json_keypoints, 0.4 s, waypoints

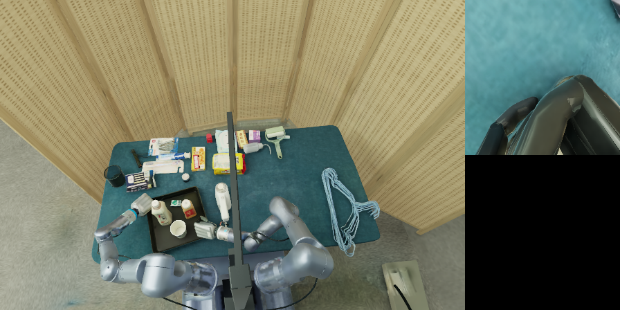R 296 131 17, 44 -4 -90, 7 100 -1, 3, tips -7 100 112, -23 111 142, -25 78 87, -35 84 69, -49 88 54. L 381 436 16, 12 10 -99, 79 -61 3, 10, tips -13 88 122, 0 102 155, 12 71 98, 28 78 86, 43 81 74. Camera -142 5 1336, 53 -1 -85, -6 -100 -2
{"right": {"points": [243.2, 136.1, 124.3, 295.0, 119.4, 16.7, 296.6, 142.6, 16.4], "thumb": [-7.3, 99.9, 112.1], "index": [-23.2, 111.4, 142.4], "middle": [-25.2, 78.4, 86.7], "ring": [-35.3, 84.0, 68.8], "little": [-48.7, 87.8, 54.2]}, "left": {"points": [366.5, 423.1, 134.7, 393.2, 426.5, 16.8, 369.5, 444.7, 15.7], "thumb": [-12.6, 88.1, 122.1], "index": [0.0, 102.4, 154.8], "middle": [12.4, 70.8, 98.5], "ring": [28.3, 77.8, 85.8], "little": [42.7, 81.2, 73.9]}}

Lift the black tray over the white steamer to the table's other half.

{"right": {"points": [241.5, 135.6, 122.4, 291.9, 104.2, 15.0, 295.4, 156.0, 14.0], "thumb": [-8.5, 99.0, 116.4], "index": [-23.1, 114.4, 143.9]}, "left": {"points": [367.3, 422.1, 135.1, 402.7, 418.1, 17.7, 361.7, 449.5, 15.6], "thumb": [-12.7, 88.1, 122.3], "index": [-0.1, 103.5, 155.3]}}
